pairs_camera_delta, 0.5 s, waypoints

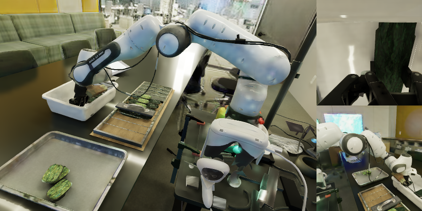R -443 28 976, -35 84 42, -29 33 -90, 42. Camera 586, 12 -86 -50

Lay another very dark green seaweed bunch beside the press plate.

position x=+17 y=-55 z=-21 rotation rx=-0.4 ry=+0.1 rz=-0.4 grip=-40
